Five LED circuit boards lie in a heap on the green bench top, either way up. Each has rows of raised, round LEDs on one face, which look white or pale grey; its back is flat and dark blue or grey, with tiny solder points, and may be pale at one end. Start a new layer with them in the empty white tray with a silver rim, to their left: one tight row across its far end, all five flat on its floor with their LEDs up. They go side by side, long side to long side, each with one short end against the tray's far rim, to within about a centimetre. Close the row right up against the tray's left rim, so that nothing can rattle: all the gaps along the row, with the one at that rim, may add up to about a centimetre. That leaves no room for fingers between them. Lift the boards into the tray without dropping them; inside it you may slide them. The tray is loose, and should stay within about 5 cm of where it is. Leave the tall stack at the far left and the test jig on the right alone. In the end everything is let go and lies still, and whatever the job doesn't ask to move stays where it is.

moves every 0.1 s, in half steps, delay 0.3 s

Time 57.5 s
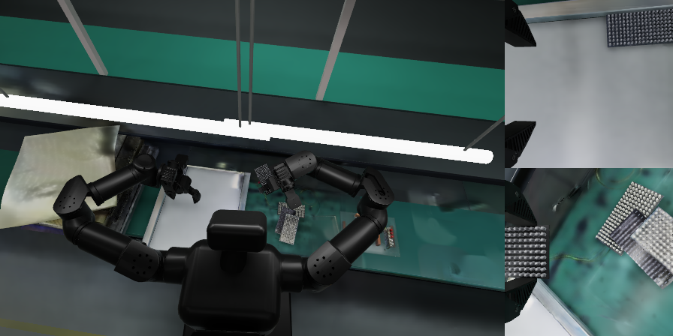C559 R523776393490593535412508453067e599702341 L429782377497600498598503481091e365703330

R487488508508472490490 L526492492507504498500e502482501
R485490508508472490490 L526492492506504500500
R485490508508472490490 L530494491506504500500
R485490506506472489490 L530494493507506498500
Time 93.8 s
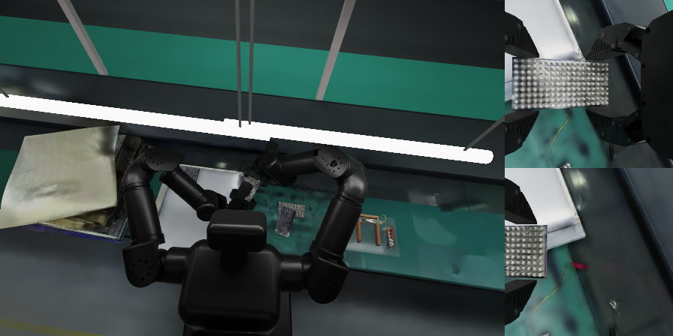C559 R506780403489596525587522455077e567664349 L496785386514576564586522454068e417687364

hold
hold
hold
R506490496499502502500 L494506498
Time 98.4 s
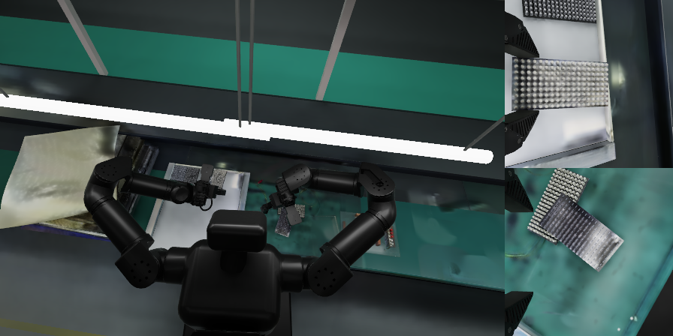C559 R532793372499599515404503471095e601689338 L458800400507589546598503479068e383692350

R510514476496536505500 L477504511496494499490
R513514475497536503500 L479504512496494499490
R512514477497536503500 L479504512496494499490
R506508483497520503500e515522480 L487504506
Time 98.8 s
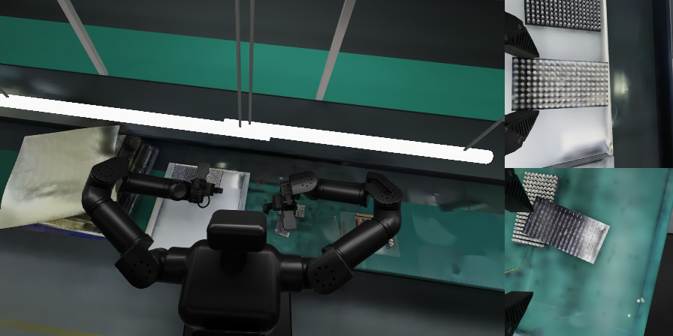C559 R534796369500599513400500497095e606694333 L454801402506590543598501483068e382692349

R506508483497516501500e513522481 L489502507
R504508487499520502500 L489502507
R506510483499522502500 L487502508
R507508485499514502500 L487502506
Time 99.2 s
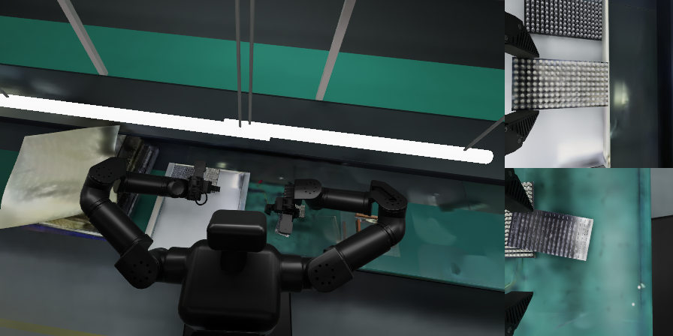C559 R536798366501599512401499517095e610698328 L451802404506591541599500486068e381692348

R507508485 L490502505
R506508487 L490502505
R504506487499502502500 L492502506
R504506489 L492502506
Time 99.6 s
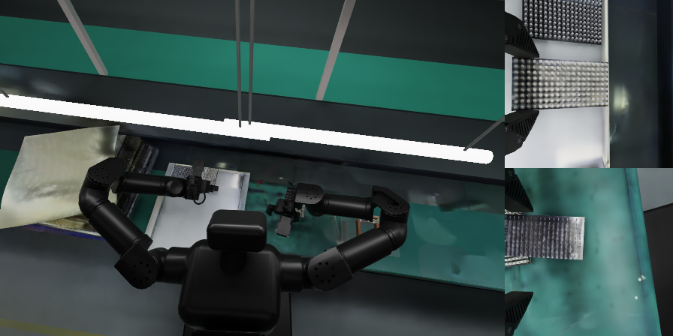C559 R538799364502599512404498529095e612701325 L448802405506591541599500486068e380692347

R503506490498504499500 L494502506e493508496
R503506490 L494502504e493508496
R501504490 L495502503
R503504490 L495500503
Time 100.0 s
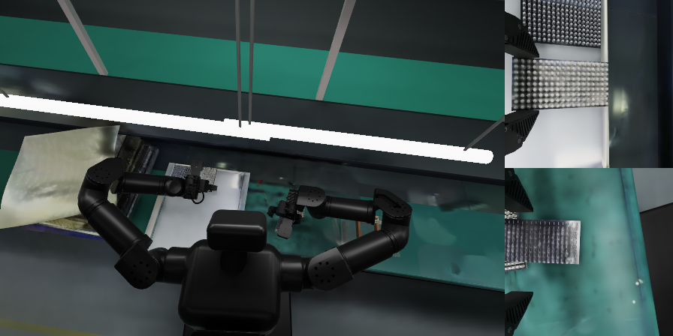C559 R539800362501599512405498530095e613701323 L447803406506591541599500486068e379692346

R502504492 L495500503
R502504492499502502500 L497500503
R502504492 L497500503
R502504492 L497500503
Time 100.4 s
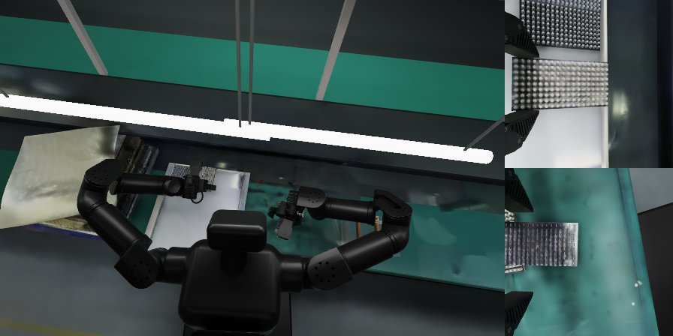C559 R540801361502599511405498531095e613702322 L446803406506591541599500486068e378693346

R500502494 L495500503
R500502494 L495500503
R500504494500502500500 L497500503
R501504492 L497500503
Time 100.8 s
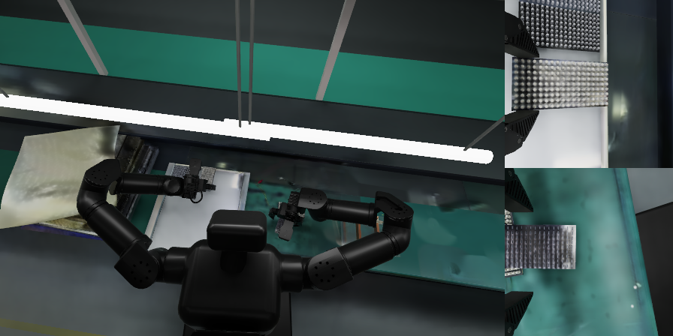C559 R541802360502599511405498532095e614702321 L445803407506591541599500486068e378693345

R501504492 L497500503
R502504492 L497502503
R502504492 L497500503
R500502494
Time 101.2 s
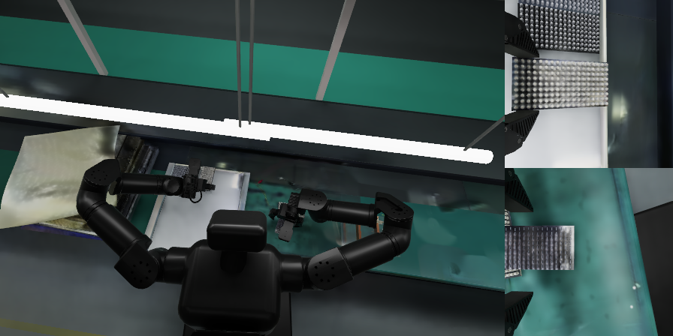C559 R541802360502599511406498533095e614703320 L444804407506591541599500486068e378693345

R499500496
hold
hold
hold
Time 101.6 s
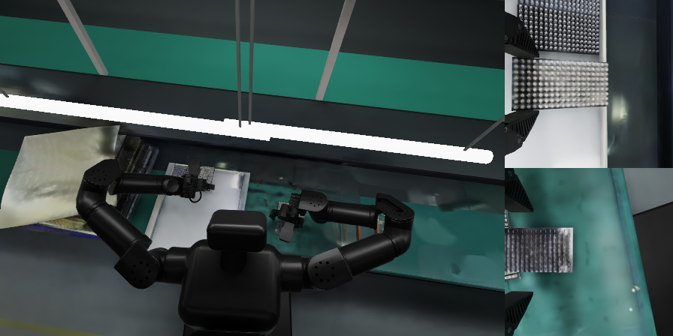C559 R542802359502599511406498533095e615703320 L444804407506591541599500486068e378693345

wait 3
R499512497500500500486 L498512499
R502524494502500501486 L498524499
R502532492502500501488 L499532497
R502528492500500500495 L501526498
R503526497 L500524500
R502526501 L502526501
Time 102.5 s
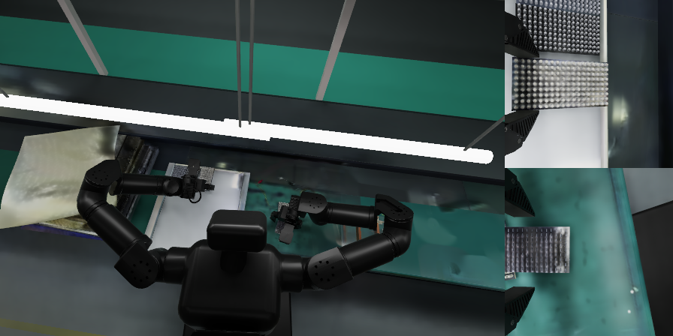C559 R541805358501599512406497533084e615704320 L443806408506591541599500486068e378694346

R502522501 L503520499
R501518503 L503512499
R501516504 L503510503
R501514503 L503512505
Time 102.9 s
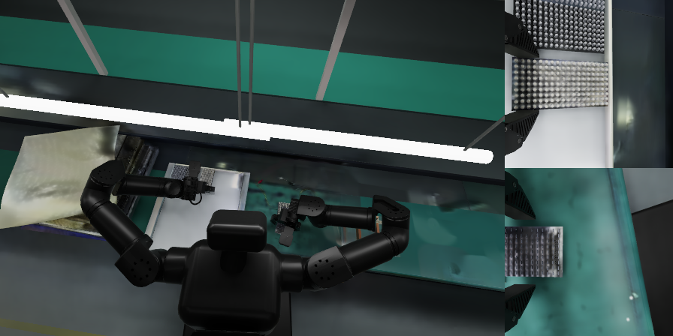C559 R542810357501599512406497533081e614705320 L443811408506591541599500486068e379697347

R501512503 L503508503498500499514
R501510503 L504502501500500500508
R501506503500498500476 L504500499500500500506e497508497
R501502503500498500476 Le497508497
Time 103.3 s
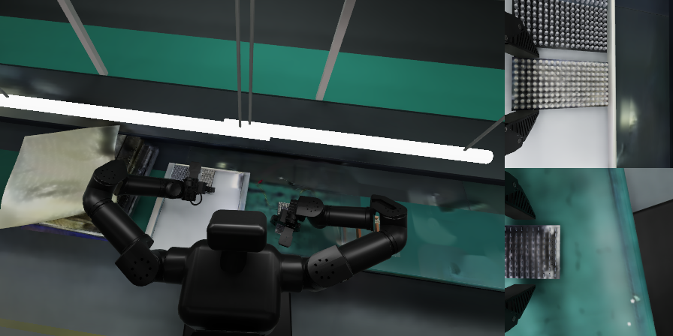C559 R542813358501599512406497533081e614706322 L443813408506591541599500486068e380698348

R501500503502500501480
R501500504502500501490
R501500503500500500490
R501500503500500500490
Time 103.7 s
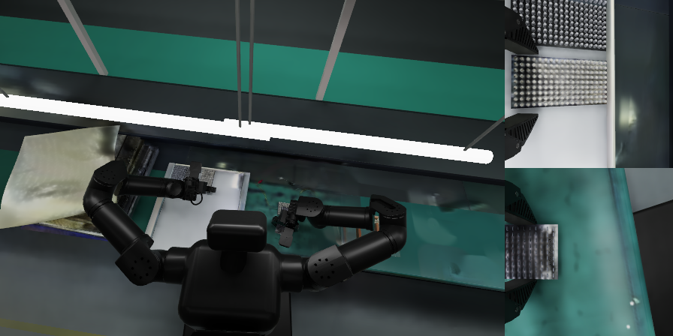C559 R542814358501599512405497532067e613706322 L444813408506591541599500486075e380698348

L501500511494498506500
L501498521486496512500
L505494529488498511500
L503492528492498510500
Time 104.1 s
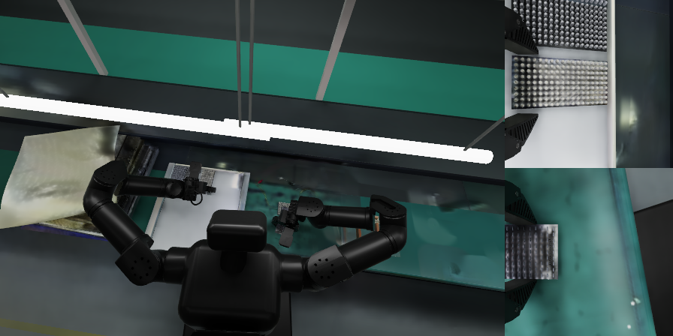C559 R542814358500599512405497532067e613706322 L443813408505592539599501487075e381698349

R499496502 L501496523487498515500
R499490502 L503494528482498517500
R500486500 L503492537482496517500
R498484499 L502494539484496518500
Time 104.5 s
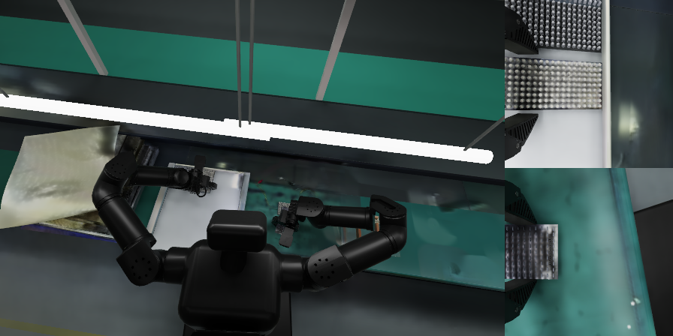C559 R542814358501599512405497532067e613706322 L444814412496595530599508488075e389696355

R496486499 L501498528487498513500
R496488499 L501498521493498508500
R496486499 L486500512
R496482499 L477500507e487510496
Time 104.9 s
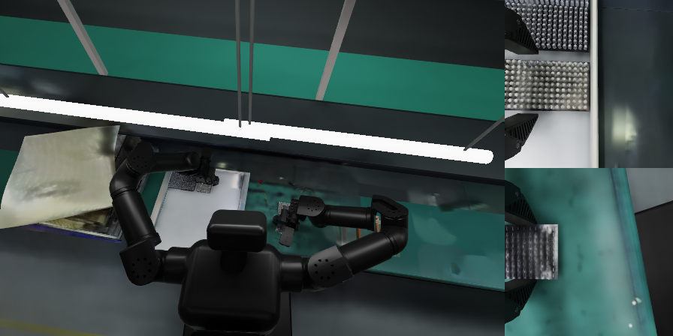C559 R542812358501599512405497532067e614706321 L444812417484597517598518489075e403694362

R496486499e505506491 L480500502e481510494
R498486499e506506489 L480502502
R497488497 L480502502
R497486497 L478500503
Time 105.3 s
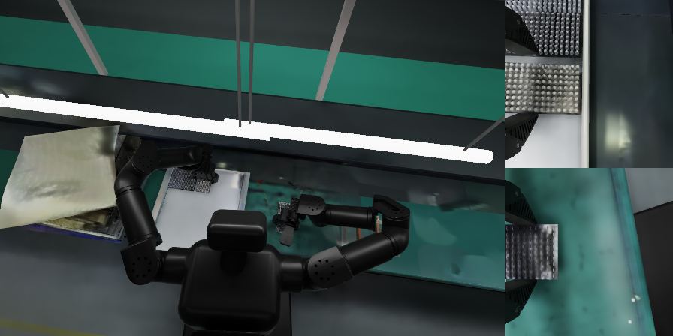C559 R542809358501599512405497532067e614705320 L442812420481597515597521489075e405695363

R497488497 L490498499
R496490499 L498494499
R497490497 L499490497499500502516
R497490497 L498486499500500500516
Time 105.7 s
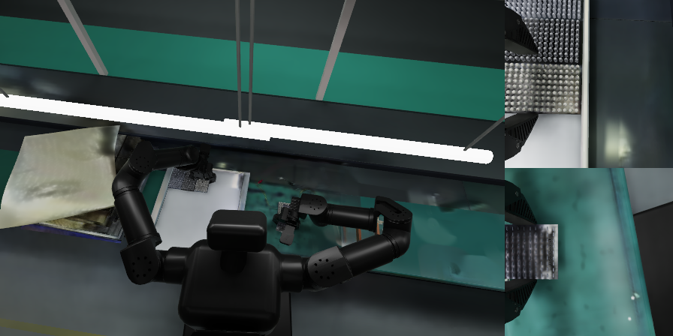C559 R542807358501599512405497532067e615705319 L440812420482597515597520489075e404695362

R496490499 L500484500500500500513
R496492499 L501486498498500499505
R498492499 L503488497
R499492497 L502488501
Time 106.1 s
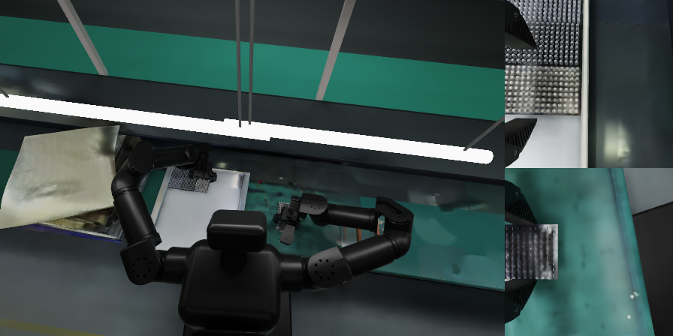C559 R542806358501599512405497532067e615705318 L439810420481597515597521489087e403694362

R496492499 L502490501
R497494497 L503490499
R496494499 L501492498
R498494499 L501492498
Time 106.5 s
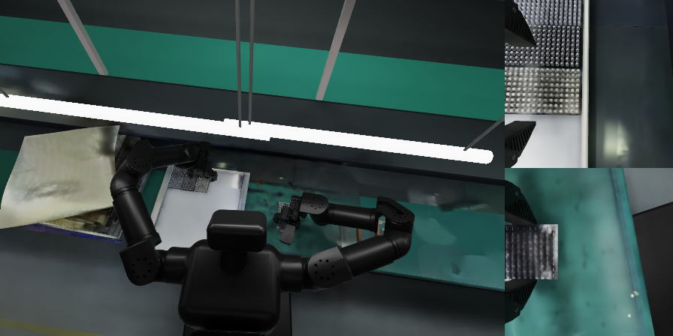C559 R542805358501599512405497532067e616705318 L440808420481597515597520489091e403693362

R496494499 L501492498
R497494497 L501492498
R497494497 L501492498e490504497
R498494499 L501494498e490504497
